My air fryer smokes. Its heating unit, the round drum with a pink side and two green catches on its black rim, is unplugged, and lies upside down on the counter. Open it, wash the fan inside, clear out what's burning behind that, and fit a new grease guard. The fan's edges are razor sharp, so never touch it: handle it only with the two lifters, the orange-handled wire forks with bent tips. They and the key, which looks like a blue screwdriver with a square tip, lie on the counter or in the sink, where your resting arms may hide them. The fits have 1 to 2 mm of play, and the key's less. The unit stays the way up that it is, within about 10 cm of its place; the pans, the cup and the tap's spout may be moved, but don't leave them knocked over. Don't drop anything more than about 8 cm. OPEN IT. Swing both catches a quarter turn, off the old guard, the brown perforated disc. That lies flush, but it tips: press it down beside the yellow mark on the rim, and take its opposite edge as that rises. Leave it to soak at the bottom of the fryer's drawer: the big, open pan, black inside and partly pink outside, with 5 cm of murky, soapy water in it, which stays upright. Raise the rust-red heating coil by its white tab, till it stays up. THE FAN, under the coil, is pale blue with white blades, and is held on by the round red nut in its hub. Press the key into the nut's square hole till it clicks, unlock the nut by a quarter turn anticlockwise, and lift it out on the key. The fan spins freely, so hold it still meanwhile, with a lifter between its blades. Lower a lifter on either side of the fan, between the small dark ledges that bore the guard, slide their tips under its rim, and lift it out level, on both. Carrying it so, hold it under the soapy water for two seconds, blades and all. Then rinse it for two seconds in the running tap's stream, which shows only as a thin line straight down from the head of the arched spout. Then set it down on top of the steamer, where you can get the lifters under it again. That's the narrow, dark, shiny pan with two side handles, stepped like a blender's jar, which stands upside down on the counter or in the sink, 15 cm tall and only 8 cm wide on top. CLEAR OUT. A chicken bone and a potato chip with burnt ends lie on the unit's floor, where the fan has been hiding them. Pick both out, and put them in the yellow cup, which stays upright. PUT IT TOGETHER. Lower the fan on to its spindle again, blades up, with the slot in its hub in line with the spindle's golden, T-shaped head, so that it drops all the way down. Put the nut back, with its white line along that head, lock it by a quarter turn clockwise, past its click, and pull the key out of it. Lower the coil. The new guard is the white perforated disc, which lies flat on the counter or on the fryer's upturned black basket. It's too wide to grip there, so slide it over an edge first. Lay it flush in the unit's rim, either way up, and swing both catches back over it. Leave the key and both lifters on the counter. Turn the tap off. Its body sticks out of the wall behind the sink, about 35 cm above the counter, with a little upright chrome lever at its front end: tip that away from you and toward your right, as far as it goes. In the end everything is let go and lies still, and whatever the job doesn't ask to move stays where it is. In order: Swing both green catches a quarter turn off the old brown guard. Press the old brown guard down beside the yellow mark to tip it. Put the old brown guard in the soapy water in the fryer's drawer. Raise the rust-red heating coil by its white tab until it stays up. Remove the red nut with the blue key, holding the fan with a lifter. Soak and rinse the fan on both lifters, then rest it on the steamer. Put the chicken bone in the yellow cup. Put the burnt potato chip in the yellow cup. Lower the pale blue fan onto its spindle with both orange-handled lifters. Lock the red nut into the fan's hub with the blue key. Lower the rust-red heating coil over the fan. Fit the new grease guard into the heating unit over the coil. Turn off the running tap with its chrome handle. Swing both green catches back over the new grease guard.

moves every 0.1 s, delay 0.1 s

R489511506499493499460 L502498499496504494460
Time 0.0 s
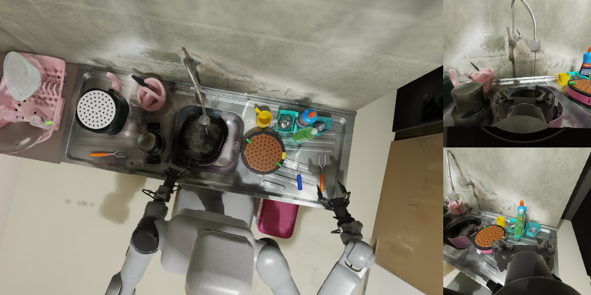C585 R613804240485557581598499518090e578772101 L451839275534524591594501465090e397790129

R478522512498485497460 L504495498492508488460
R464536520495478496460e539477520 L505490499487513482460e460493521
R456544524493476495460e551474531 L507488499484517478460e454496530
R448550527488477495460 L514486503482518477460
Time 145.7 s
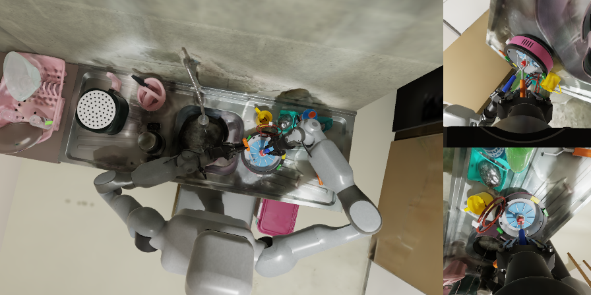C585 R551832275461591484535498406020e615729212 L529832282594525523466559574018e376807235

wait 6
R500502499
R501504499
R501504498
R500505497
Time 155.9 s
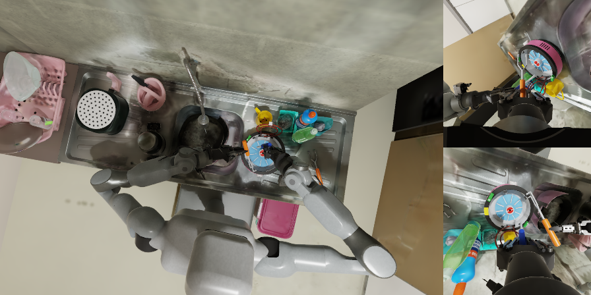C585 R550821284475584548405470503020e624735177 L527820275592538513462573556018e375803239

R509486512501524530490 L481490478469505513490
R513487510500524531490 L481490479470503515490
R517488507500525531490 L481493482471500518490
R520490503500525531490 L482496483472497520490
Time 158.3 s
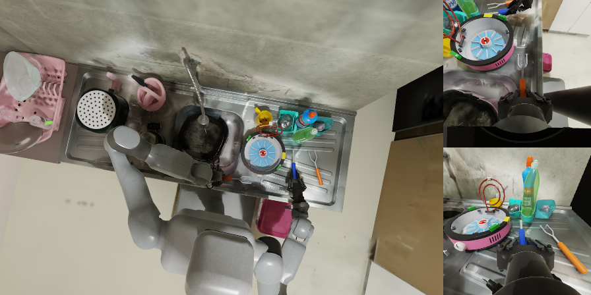C585 R592864255502551586600499498020e548809109 L504867244539592493490497401018e406754281

R499521498e511496498 L499506499e518482506
R500513499e512495498 L499502502
R498507497 L498502502
R500502498
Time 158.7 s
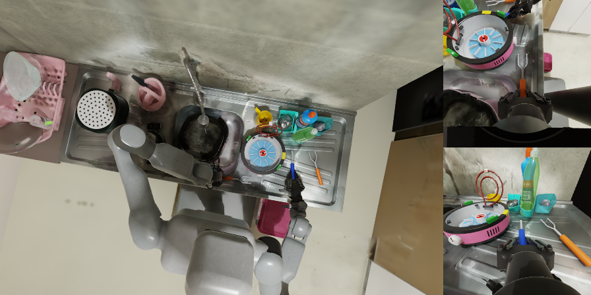C585 R592870255502551586600500497020e550809109 L504870243539592493491496401018e410751283

R500502498
R500501498
R501501498
R501501499
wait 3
R500500500500500500516 L500500500500500500519
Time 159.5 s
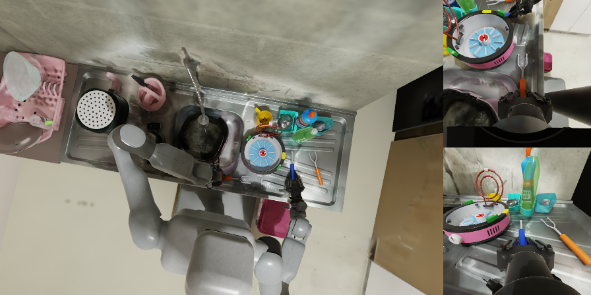C585 R592870255502551586600500497020e551808109 L504870243539592493491496400018e410751283

R500500500500500500516 L500500500500500500519
R500500500500500500514 L500500500500500500516
R500500500500500500505 L500500500500500500505
hold
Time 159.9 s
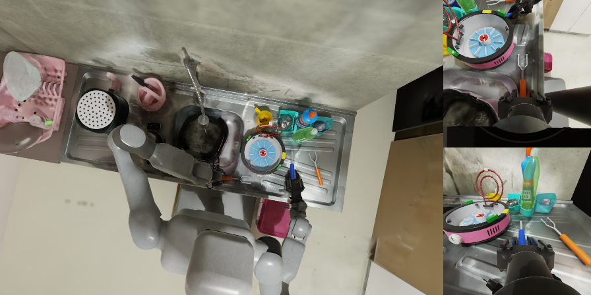C585 R592870255502551586600500497035e551808109 L504870243539592493491496400035e410751282

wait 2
R500487497 L498486500
R500474494500499499500 L496472501
R500469498501493491500e516479488 L485467509502506501500e491453491
R499473503502489484500e525478490 L474470517504511502500e490441486
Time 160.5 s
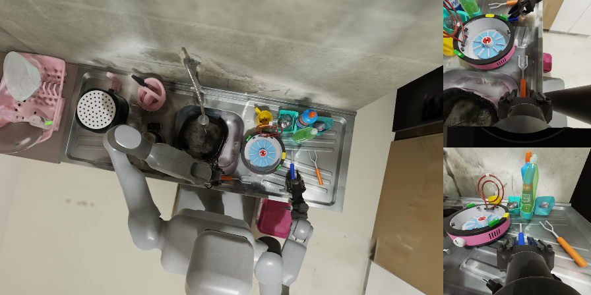C585 R593864253502551586600498499035e552806107 L502863244538592492490496401035e407745281

R498477511503484476500 L457478533507516506500
R496478517504481472500 L448483540508519507500
R493475522506479470500 L446485547510521509500
R491471525507479470500 L448484548510522510500e501448474
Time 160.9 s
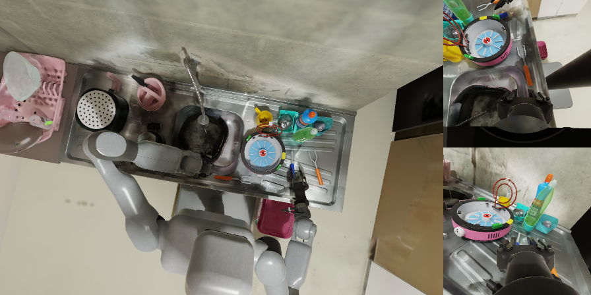C585 R593854258499546589591463520035e563799106 L485855256530595492465503406035e401723273

R489467528508479470500 L451482550510524511500e508451476
R488462530509479470500 L450481552511525512500
R486457533511479470500 L452480552512526512500
R484453535512479470500 L452479551511526513500
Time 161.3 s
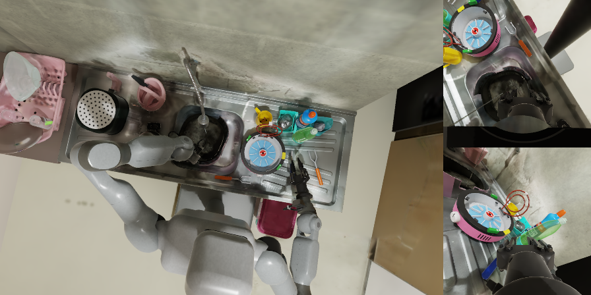C585 R589841269491538592558427536035e576796110 L466848276513599498432508427035e403705264

R481451537512479470500 L452479551510525513500
R479449537513478470500 L453479551510525513500e497484484
R475448537513477471500 L451480549510524512500e491489484
R475449536513478471500 L452481547509523510500
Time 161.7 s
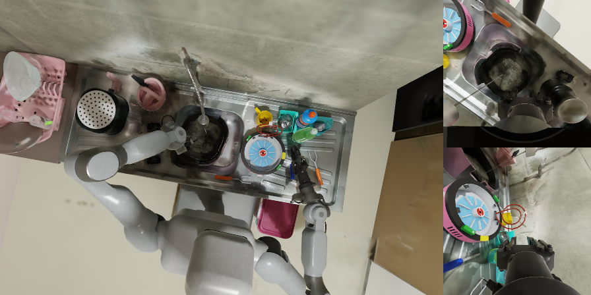C585 R581823282477530593511406533035e592795120 L447839296497599511409502459035e404696256

R473451535513478471500 L449483545507521509500
R472453533513477471500 L448483544506519508500
R470458530512476471500 L445485543506516507500
R470462528511477471500 L444486541506515505500e465510483
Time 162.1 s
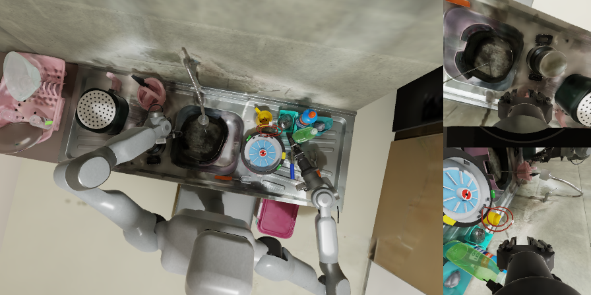C585 R571805295460527587465407513035e609787136 L427833314490597524401492489035e398694250

R470470523510476470500 L441488538504513503500e457517482
R469476518510476470500e533428553 L441489537503510501500
R473486514509476470500 L439489537503508500500
R473495510507476469500 L437490535503507500500
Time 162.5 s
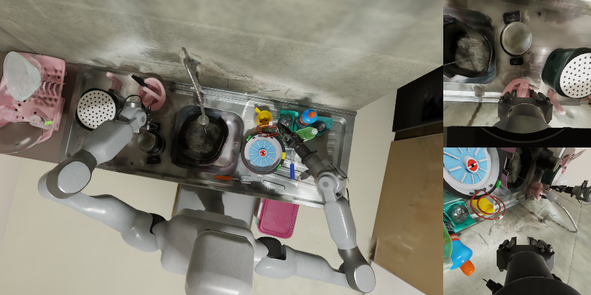C585 R559794303445534576431429483035e623766156 L404828329492595530401489509035e384700244

R477506505506476468500 L435492533502505498500e470525489
R479509502506476469500 L434493532502504497500e473526494
R484516499505477469500 L433493532502502496500
R487520497504478468500 L433494530501502496500
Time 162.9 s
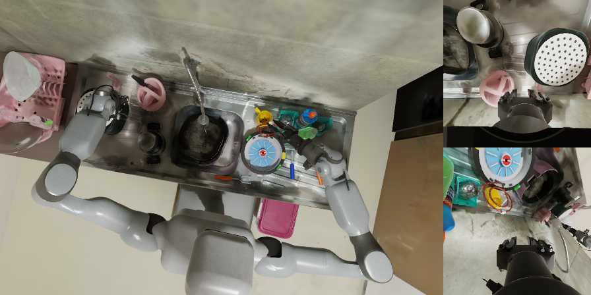C585 R550796305441553561419466452035e625741173 L380825342499594533402492518035e374708241

R491524495504479468500 L433496528501501496500
R494525494504479468500 L434497526501500496500
R498527494503479468500e475449534 L451504521502500497500
R500528493502480467500e469446536 L465511515
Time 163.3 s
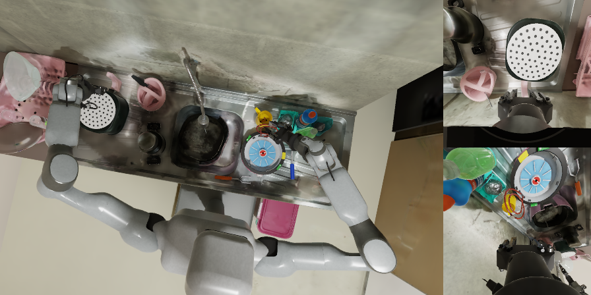C585 R549805304455574549430504429035e620723187 L357825352506594533402499521035e372717247

R506526494502481465500 L485520507
R507523496502482465500 L494523504e497518507
R509518499502484466500 L500515501e496512502
R509515500501485468500e445454535 L501505500
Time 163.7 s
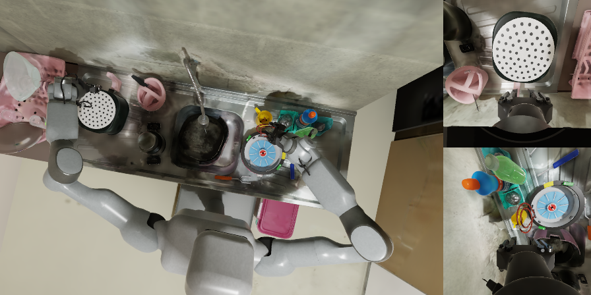C585 R552814303483588544459534415035e607705200 L350832355506594534402499520035e372724251

R507510501501488475500e446459529 L502499502
R508506501500491479500 L502499502
R505503500500495489500 L502499502
R500502500500498496500 L501499502
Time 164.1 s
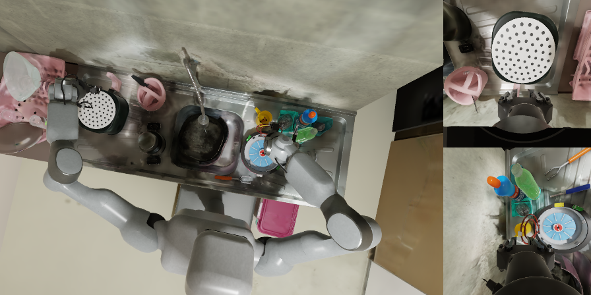C585 R555818304506590543484544411035e591692210 L350832355506594534402499520035e371725251

R500502498e496497501 L501500501
R500502498
hold
hold
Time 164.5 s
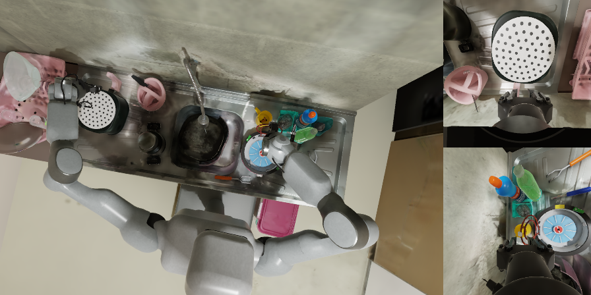C585 R556818303507590543486544411035e588691212 L350832355506594534402499520035e371725251

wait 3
R502508505 L500506499499500499500
R503517510 L499512498
R503521510 L497514498
R502520507e486501518 L498513498499500499500
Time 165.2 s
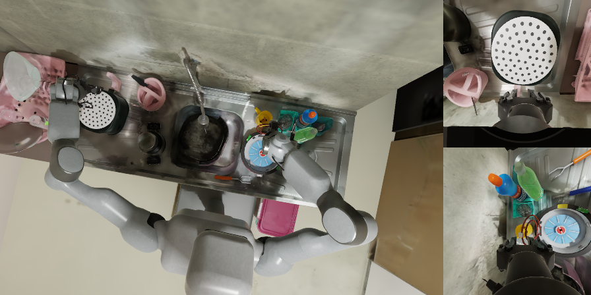C585 R556822306507590544486544412035e588692214 L350835355507594533402500521035e372726252

R501515506e484497514 L497509494
R504511504 L496504491
R501507495 L496501487
R499505486501500500500 L496501484
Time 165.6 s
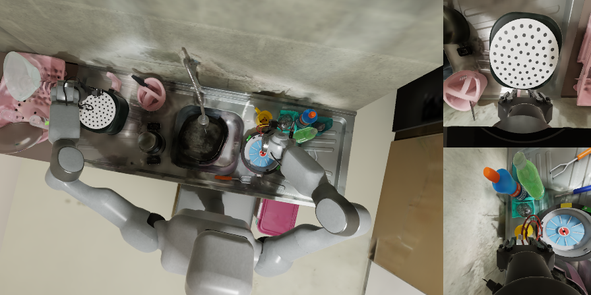C585 R556827308507590544486544411035e585693219 L350838353508594532402501521035e371727251

R497501475504500500500 L497501482
R496498468506500499500e500488481 L497502481
R494501459509500499500e500488480 L497502481e484503477
R495502455513500498500 L496502481e483505476
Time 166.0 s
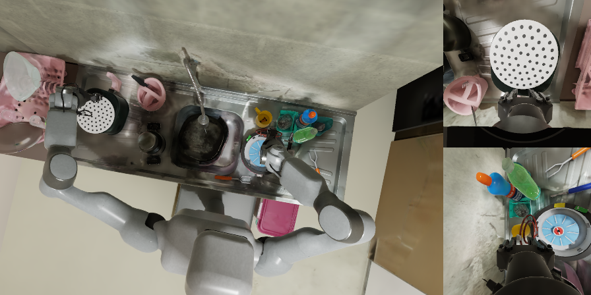C585 R555826299508585551486552416035e586691215 L348839346507594532402500521035e367726245

R494511448510500499500 L499501483
R492518446507500500500e502506508 L499501483
R493528449499500500500e490504519 L499491492
R495536450491499500500 L500481501
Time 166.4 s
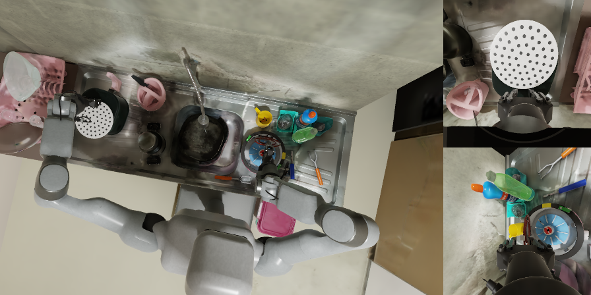C585 R552829282510576564487564425035e588692213 L347839340508594533402501521035e362726238

R496535464491499501500 L501475508e500496496
R497534471492500501500e490513528 L499477508e499497496
R498530479493500501500e487511527 L500487505
R499526484493499500500 L499494502
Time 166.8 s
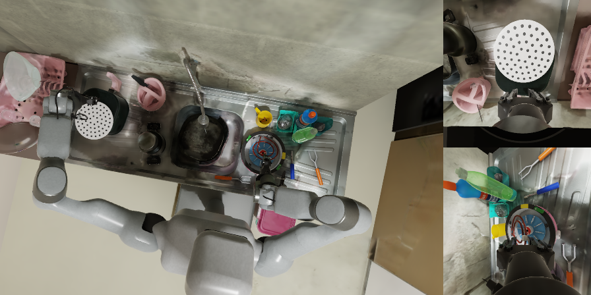C585 R551842269508583555486556418035e586696222 L348831342508594532402501521035e362725237

R500524491494500500500 L499498500
R500524493494500500500 L499499500
R500523495494500500500
R500521496494500501500
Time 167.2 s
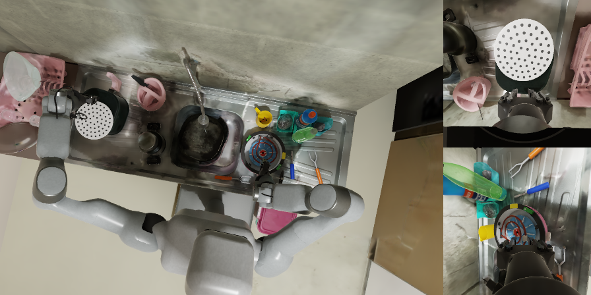C585 R550851264508587548486549414035e584701229 L348830342508594532402501521035e362724236

R499519498495500501500
R500518499496500500500
R500504496
R499489493
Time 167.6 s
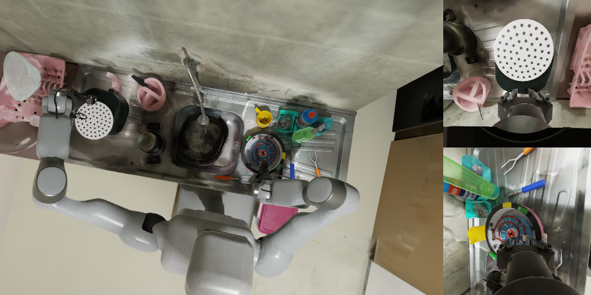C585 R550858263507590542486543411035e583704233 L347830342508594532402501521035e362724236

R499483493
R500484494
R500490496
R500496499
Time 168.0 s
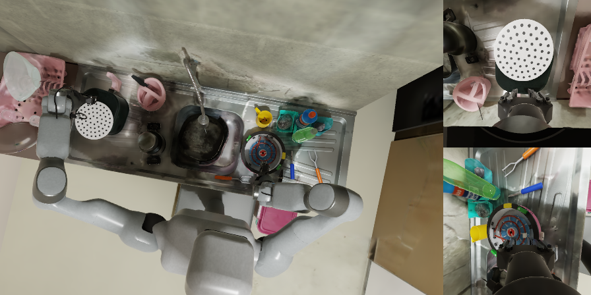C585 R550853261507590542486543411035e583700229 L347830342508594532402501521035e362725236

hold
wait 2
R497498504498508503495 L499499512505494497494
R493496508496516505495 L499498524511489494494
R487491519496525508500 L498498536517483490500
